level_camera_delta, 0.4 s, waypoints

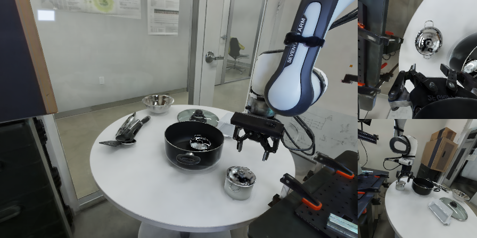R 261 405 551, 1 100 0, -81 0 59, 76. Camera 519, 1 44 90, 100 -3 0

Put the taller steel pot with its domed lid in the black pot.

R483535499502499502501
